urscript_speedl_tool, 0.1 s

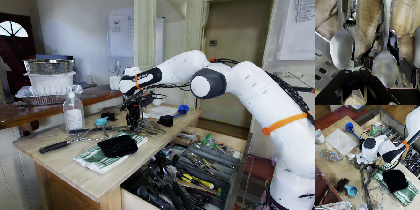R -130 441 965, 2 100 -2, -31 -1 -95, 53. Camera 464, 1 30 95, 100 -2 0

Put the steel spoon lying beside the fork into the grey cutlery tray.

speedl(in_tool([-0.006, 0.000, 0.001, 0.03, 0.01, -0.02]), a=5)
rq_move(99)
